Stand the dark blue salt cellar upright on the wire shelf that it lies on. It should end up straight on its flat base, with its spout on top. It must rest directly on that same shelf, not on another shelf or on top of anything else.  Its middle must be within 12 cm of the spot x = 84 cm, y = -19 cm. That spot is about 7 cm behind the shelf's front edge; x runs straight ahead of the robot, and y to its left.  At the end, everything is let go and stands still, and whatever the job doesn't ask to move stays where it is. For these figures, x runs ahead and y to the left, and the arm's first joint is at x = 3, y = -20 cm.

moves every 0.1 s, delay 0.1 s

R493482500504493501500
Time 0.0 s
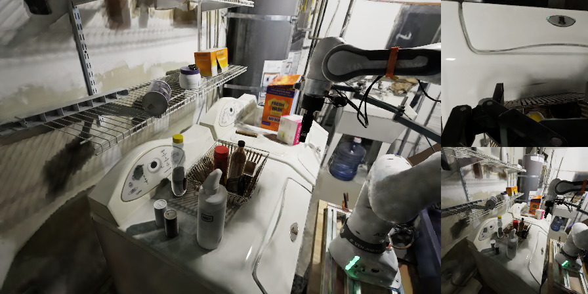C531 R582600431492598482464480409085e669529356

R486465501507486503500
R477450501511479504500
R472441500512476504500
R469441499513475503500
R467444500513474502500
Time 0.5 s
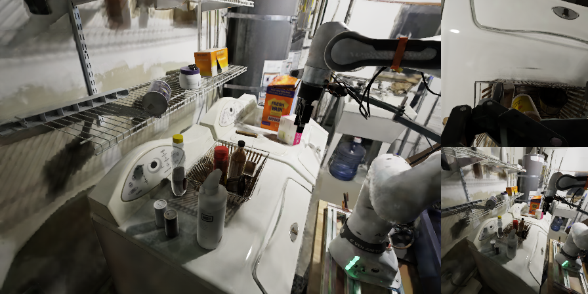C531 R574588431490599490482488402085e669529358

R464449501513474502500
R460453502512474501500
R455458504512475501500
R451460506513475501500
R450465507513476501500
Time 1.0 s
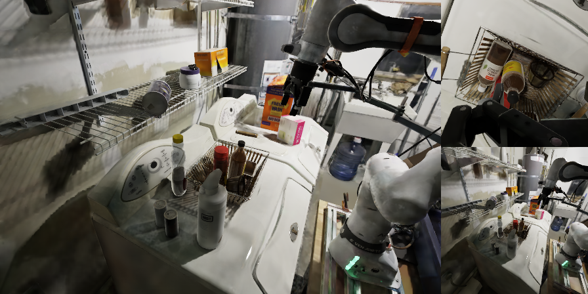C531 R559570429484599502513504401085e668527363

R450469508512477501500
R458475508510481501500
R458477508510482501500
R456477508511482502500
R460479507510483502500
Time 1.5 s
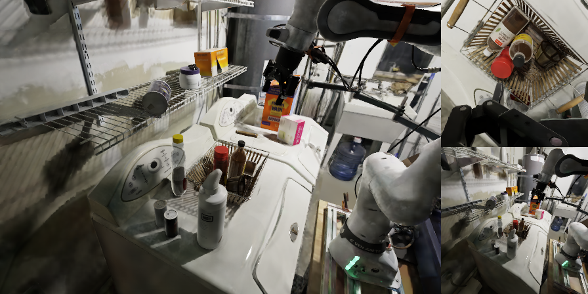C531 R543561430479597510537517409085e661523369

R457479506510483502500
R455480507511482502500
R458481507510483502500
R456482507510483502500
R453483507511482502500
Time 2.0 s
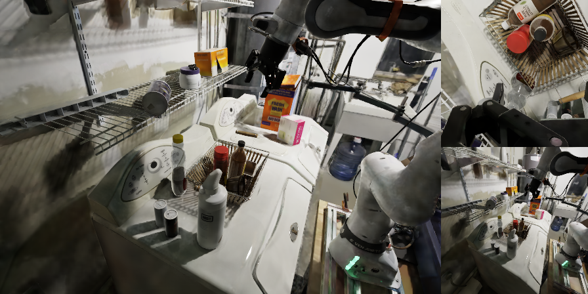C531 R528556430473595515554528421085e653520373

R457484507510483502500
R454485507510483502500
R452486508511482502500
R456487509510484502500
R454488509510483502500
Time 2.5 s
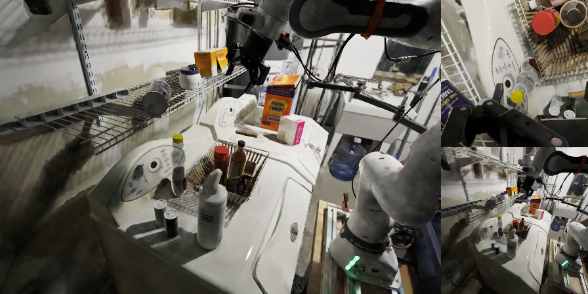C531 R513551430465592519568539437085e645518375

R452488510510482502500
R455489510510483502500
R453490509510483502500
R450491509510482503500
R454492508508484503500
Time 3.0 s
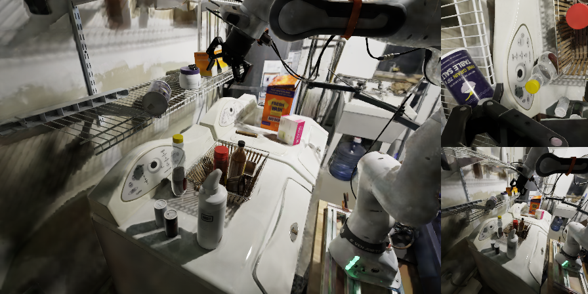C531 R497549431458588522577547457085e636517377

R452493508508483503500
R449494507508482503500
R452494506507483503500
R450496507508482503500
R451497508508483504500
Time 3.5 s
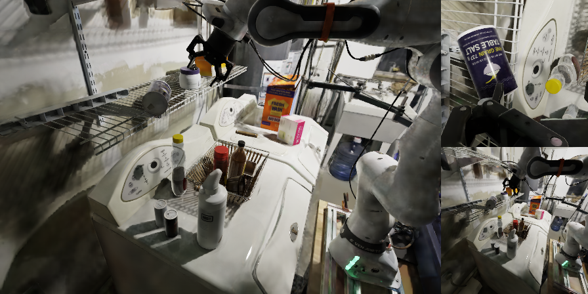C531 R482549433451584522582553479085e625517379

R453497508507484504500
R465497506505488503500
R470497506505490502500
R473496505504490502500
R475496504504491503500
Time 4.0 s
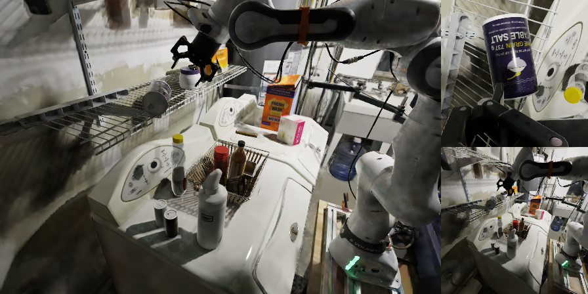C531 R469550435446581521583556497085e616518380

R476496505503492503500
R479497504503493502500
R481497504502494502500
R482496503502494502500
R483496503502495502500
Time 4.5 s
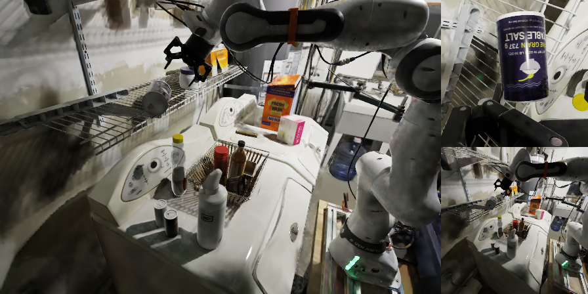C531 R464551436443580519582557506085e611519380

R483496504502495502500
R486496503501496502500
R488496503501497502500
R491495503501498502500
R493495502
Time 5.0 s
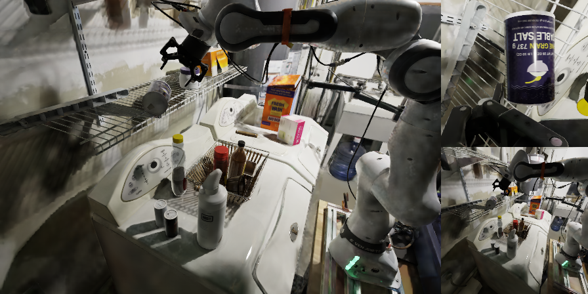C531 R461552437442579519581557510085e608519380

R494495502
R494495501
R495496501
R496498500
R497499500
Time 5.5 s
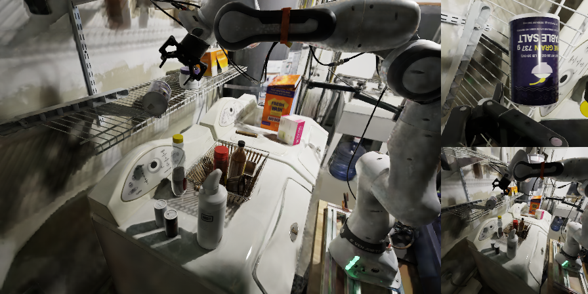C531 R460550437441578518580558511085e607520380

hold
hold
hold
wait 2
R492511503
R483522506
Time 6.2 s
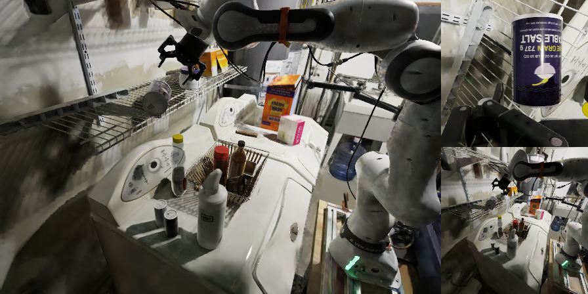C531 R459550437440578518580559511085e606520380

R475533509500501500500
R471536511
R477528510
R482521509
R487516509
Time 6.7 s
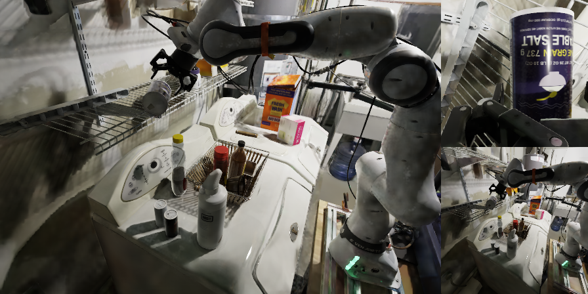C531 R451561439440578518580559511085e599522380

R491514509
R493514509
R494513508
R495512507
R496509506
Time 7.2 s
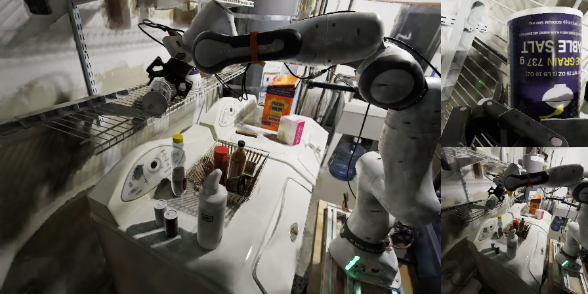C531 R447567440440578518580559511085e595524381

R497507505
R498505504
R498504504
R497503503
R496502503
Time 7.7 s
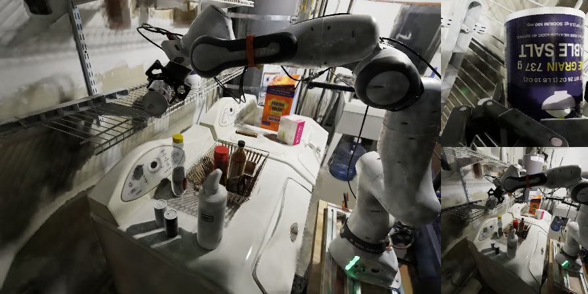C531 R446569441440578519580559511085e593525381

R495501502
R493501502
R494501502
R496501502
R497501502
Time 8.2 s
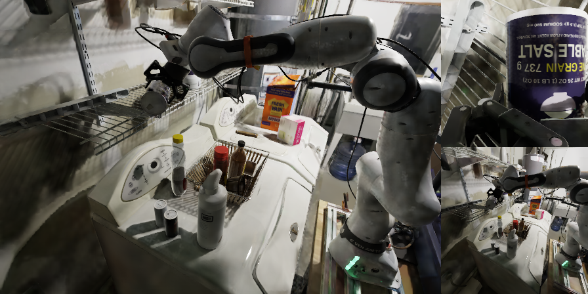C531 R445569441440578519580559511085e592526381

R499501502
R499501502
R500501502
hold
hold
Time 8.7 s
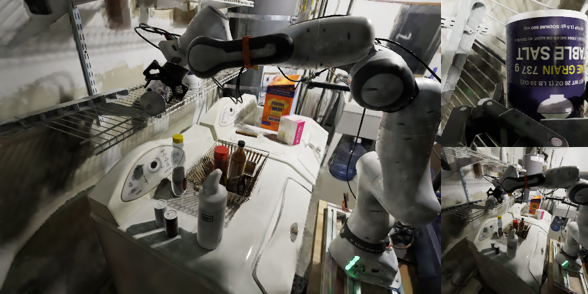C531 R444569442440578519580559511085e591526381

hold
hold
R501501498
R501501498
hold
hold
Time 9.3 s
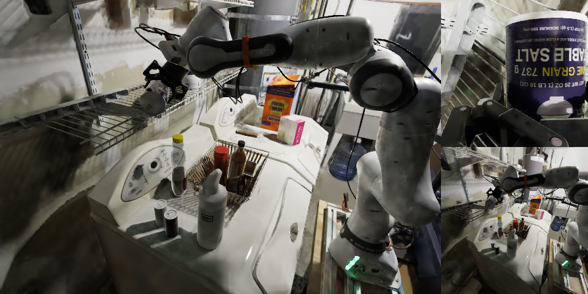C531 R444570442440578519580559511085e591526381

hold
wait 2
R501499500500501500460
R501499500500501500460
R501499500500501500460
R501499500500501500460
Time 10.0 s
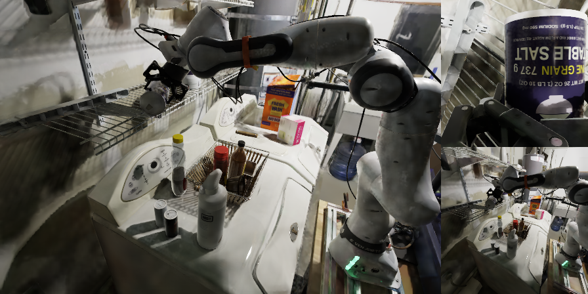C531 R444570442440578518580559511083e591526381

R501499500500501500460
hold
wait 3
R503487499
R504476498
R505471498493503502490
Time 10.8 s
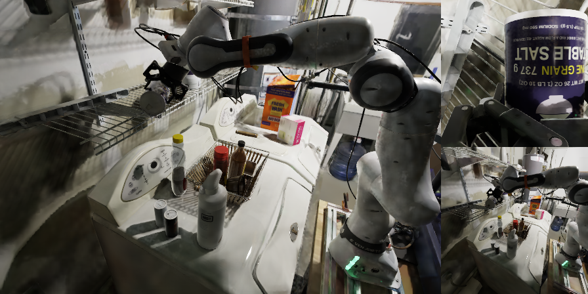C531 R444570441441579518581558510083e591526381

R504468499487506506490
R504469501482509509490
R503471502479510510490
R503473503478510510490
R502473502477510511490
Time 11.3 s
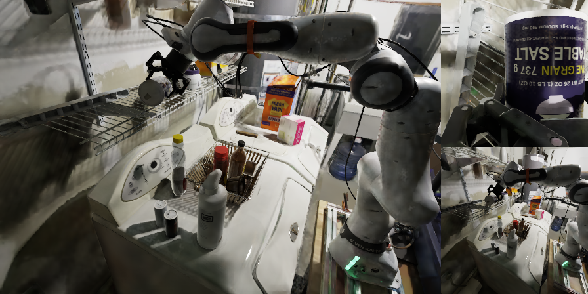C531 R446563441438578510578562490083e592526382

R502473503477510511490
R502473503477510511490
R502473504477509511490
R502473504476509512490
R502474506476510512490
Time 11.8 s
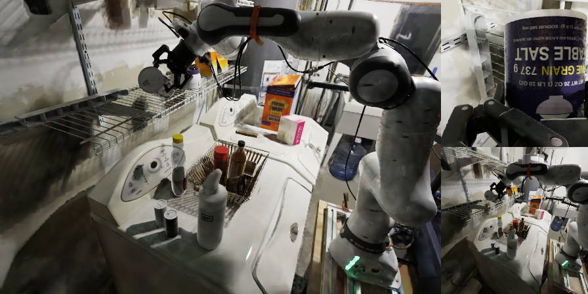C531 R447558443431573497568562461083e593526385

R502475508476510512490
R502477509477510511490
R503479510477510511490
R503482511477511511490
R503485513477511512490
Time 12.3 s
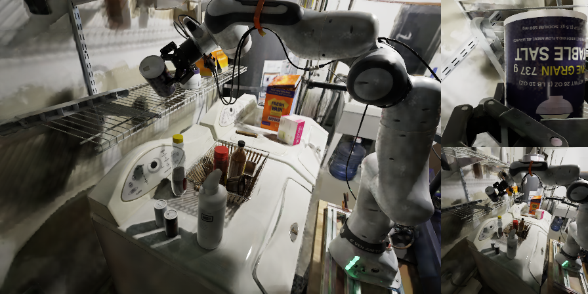C531 R447553447423562486554553435083e594526387

R503489513476511511490
R503491515476511511490
R503494515477512511490
R503496515477512511490
R502498515477512511490
